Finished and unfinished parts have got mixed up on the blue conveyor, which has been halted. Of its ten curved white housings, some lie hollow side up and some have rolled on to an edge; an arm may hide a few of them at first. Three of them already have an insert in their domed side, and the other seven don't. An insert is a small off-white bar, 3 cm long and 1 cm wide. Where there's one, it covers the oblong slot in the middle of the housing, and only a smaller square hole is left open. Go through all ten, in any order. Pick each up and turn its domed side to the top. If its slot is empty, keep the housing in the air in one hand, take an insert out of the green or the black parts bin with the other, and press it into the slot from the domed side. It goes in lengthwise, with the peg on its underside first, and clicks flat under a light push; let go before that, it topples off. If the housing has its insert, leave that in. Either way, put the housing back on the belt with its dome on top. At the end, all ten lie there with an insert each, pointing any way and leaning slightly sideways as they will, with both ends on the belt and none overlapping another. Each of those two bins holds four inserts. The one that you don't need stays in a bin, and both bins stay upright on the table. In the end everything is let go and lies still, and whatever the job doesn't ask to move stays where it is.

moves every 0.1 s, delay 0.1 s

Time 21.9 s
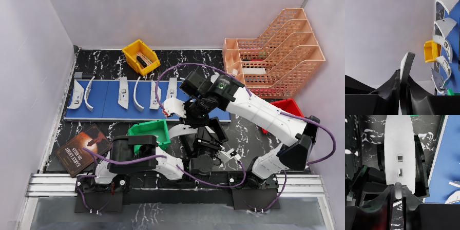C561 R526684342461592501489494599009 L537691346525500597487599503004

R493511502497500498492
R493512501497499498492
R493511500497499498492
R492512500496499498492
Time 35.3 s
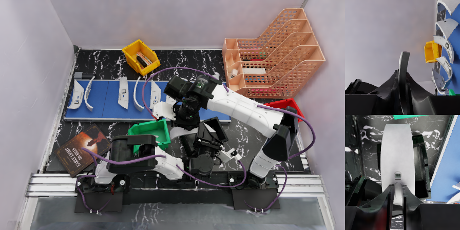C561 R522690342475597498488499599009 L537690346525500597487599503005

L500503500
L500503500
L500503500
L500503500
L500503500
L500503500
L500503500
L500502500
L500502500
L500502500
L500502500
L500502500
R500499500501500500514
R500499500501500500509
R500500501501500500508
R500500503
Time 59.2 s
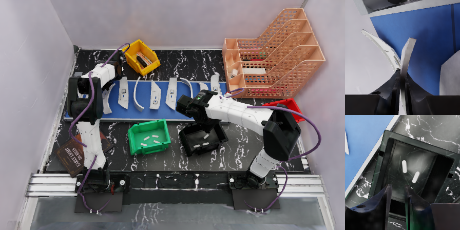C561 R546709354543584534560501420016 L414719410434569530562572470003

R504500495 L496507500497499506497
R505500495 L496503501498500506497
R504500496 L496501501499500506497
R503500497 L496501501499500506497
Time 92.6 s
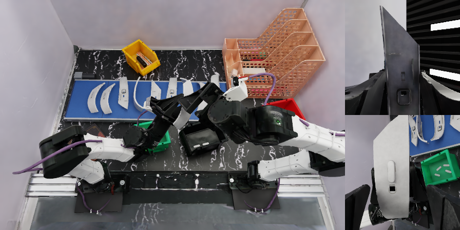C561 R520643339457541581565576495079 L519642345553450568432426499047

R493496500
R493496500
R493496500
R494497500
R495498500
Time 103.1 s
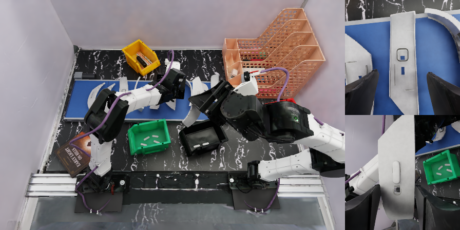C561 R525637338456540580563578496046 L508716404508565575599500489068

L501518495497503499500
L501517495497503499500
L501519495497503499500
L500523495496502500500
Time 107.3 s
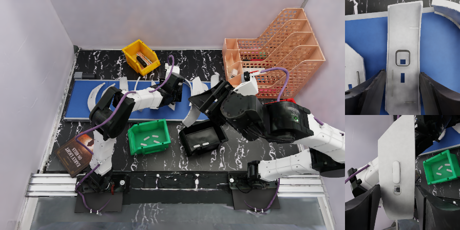C561 R525637338456540580563577496046 L508725406508566575599500490047

R488525517498500484490 L498464499498501497490
R485533523497500480490 L493452500499500493490
R486536524497498478490 L490440504503498488490
R490530518497497481490 L490436511507496486490
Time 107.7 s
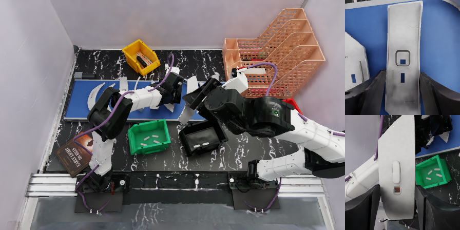C561 R521644344465548580573567492046 L506724402508572569599500488047

R491527518497497482490 L483435515511495482490
R491527520496497481490 L477443513512495480490
R492526520496497482490 L476454510511496480490
R492531522496497481490 L475454513514495480490
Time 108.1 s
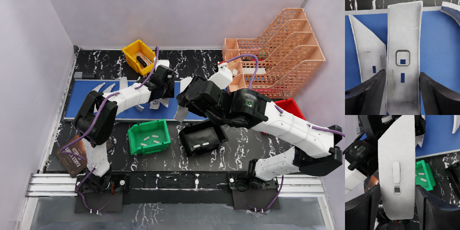C561 R518653352474557578584553490046 L498714401513570570599489492047

R492532521496496480490 L478450515517496479490
R493528521497496482490 L481449515519496480490
R493530523497496481490 L479447516520496478490
R494532524496496481490 L479446518521496477490
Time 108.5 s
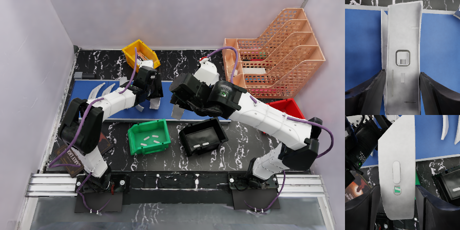C561 R515664359484564575593536490046 L488711400518566573597477497047

R493529524497497482490 L480448517521496477490
R493531525497496482490 L480448516521496477490
R494532525497496481490 L482447515521497477490
R495531525497496481490 L482446514522497477490
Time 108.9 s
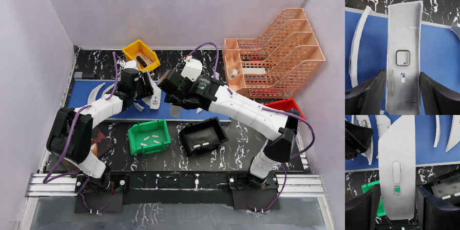C561 R512674367494569572598518491046 L479707400523557579592461502047

R497528527498497482490 L483446514522497479490
R501525527499497482490 L486447513521497480490
R506523527500498482490 L487448512521498482490
R508521528501498482490 L486449511521498483490
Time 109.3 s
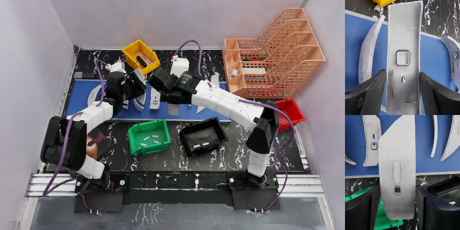C561 R510684375503572569600502494046 L472703400527548584584447503047

R506525530501498481490 L483449509521497482490
R504529531500497480490 L482447508522496482490
R502532532500497479490 L480445507522496481490
R504522523500497484490 L487448508521497486490
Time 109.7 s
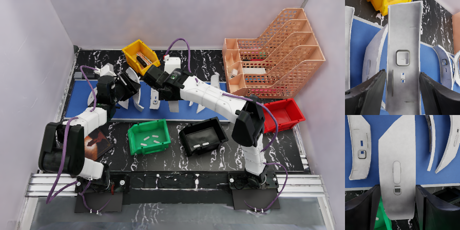C561 R509692382511573568599488497046 L466701399528540587577436504047

R506522520500498485490 L486447507521497485490
R506523519500498485490 L484447505522496484490
R504523521501498486490 L482449503521495484490
R505534518500499485490 L478445500523493481490
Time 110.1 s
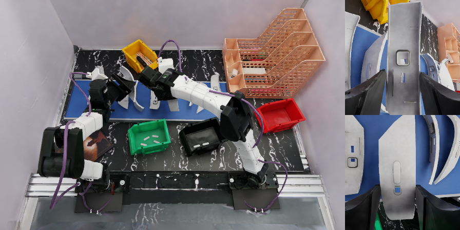C561 R508702389518573566597474502046 L460697399528529592566425504047

R507539514499499486490 L479440498525493479490
R505534510500500489490 L479437496526492477490
R503530508500500491490 L480435495526491476490
R503521507501501493490 L484433494527490476490
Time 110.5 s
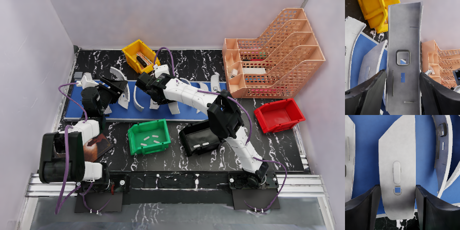C561 R509714392525574563593464505046 L454694397523518596552414504047

R503516506502501495490 L485432492527489476490
R503508505503501496490 L484432491527487475490
R503503505503501497490 L483432491527486475490
R505501504503501496490 L484432490527486475490
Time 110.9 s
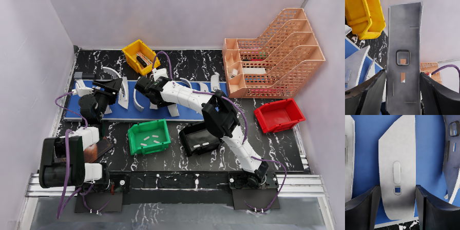C561 R508721392527574562592461506046 L452687394517503598531405498047

R506501503503501496490 L485433488527486475490
R503503500501501497490 L485433486527486474490
R500504497500501499490 L484433484527485474490
R500504497500501499514 L482434482527484473490
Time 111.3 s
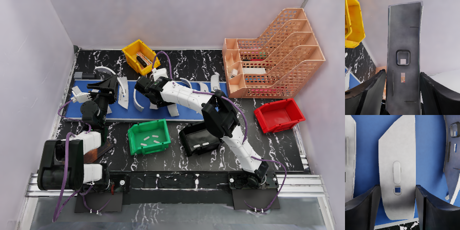C561 R508721393527574562592462506046 L449678392503488599508401488047

R501504497500501499513 L481436481527484473490
R502504498500501499512 L478439479527484472490
R503504499 L476442479526485472490
R503503498 L478450481522487478490
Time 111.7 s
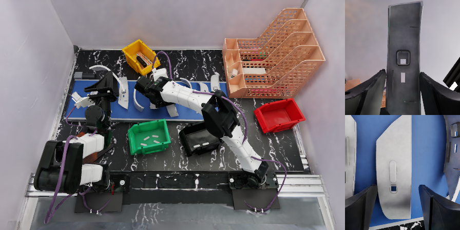C561 R508721393526574562592462506058 L448668389487475596488404474047

R503504498 L479455481520488480490
R503504498 L481459482519489481490
R504504498 L483460481519490482490
R504504498 L485463483517492485490
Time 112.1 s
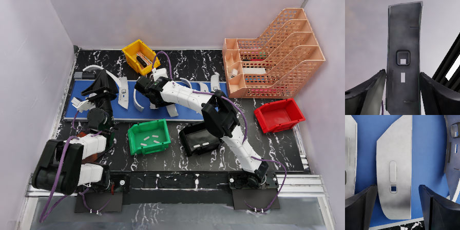C561 R508721393526574562592462506058 L445663386474470592476410463047

R504503498 L485467485515493486490
R503502499 L486469486514493486490
R502501499 L487468485515494486490
R502501499 L488468485515494487490
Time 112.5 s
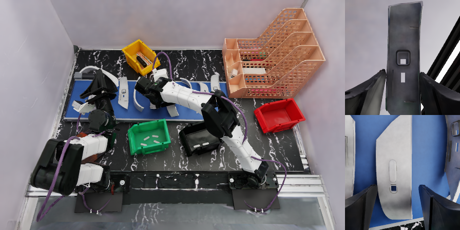C561 R508722392527574562592462505058 L443660385466468588469415457047

L488468486515495488490
L489469486514495488490
L491471488513496490490
L492472490512497492490
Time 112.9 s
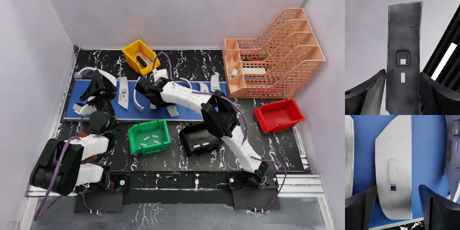C561 R508722392527574562592462505058 L442659383460468586464419453047

L493472491512497494490
L494473491511498495490
L495473492511498496490
L495474493510498496490
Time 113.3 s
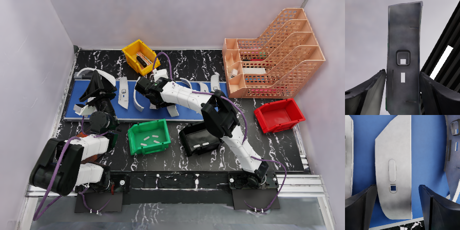C561 R508722392527574562592462505058 L441658382458467585463421451047

L496475493510499497490
L497481495508499498490
L498489496504500499490
L500496498
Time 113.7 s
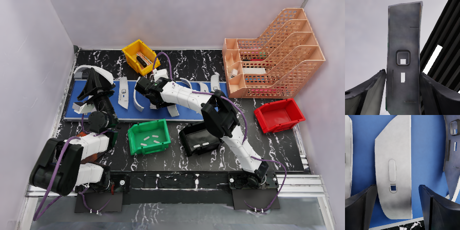C561 R509722392528574562592461505058 L440653381456462581461426445047

hold
L501502502
L501504503
L501504503
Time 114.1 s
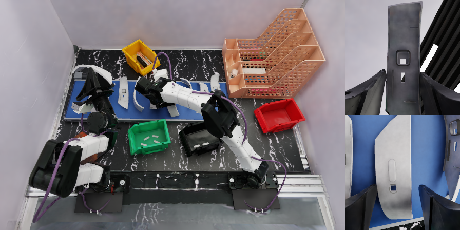C561 R509722392528574562592461505058 L440651380456460580461428443047

L501504503
L501503502
L501502501
hold
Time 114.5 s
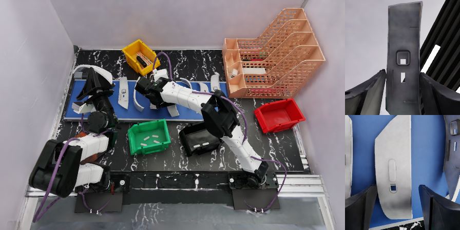C561 R509722392528574562592461505058 L440652380456462581461427444047

hold
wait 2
R498497500
R498494501
R496485501
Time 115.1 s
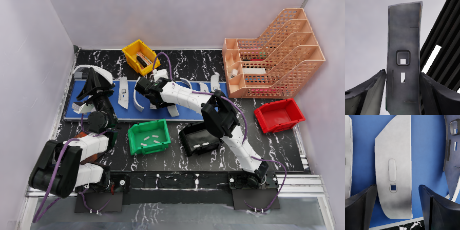C561 R509722392528574561592461505058 L440652380456462581461427444047

R493474502
R491462500499497502500
R493456495496494503500
R499457488492489501500
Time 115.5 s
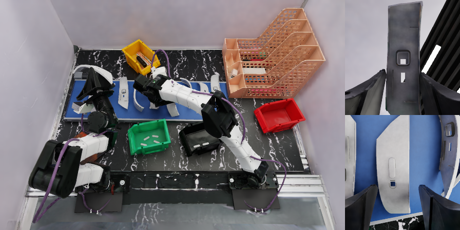C561 R507717392528574562592460506058 L440652380456462581461427444047

R503458483489485501500
R506458480489481502495
R507451480491479505495
R508454478491476506492
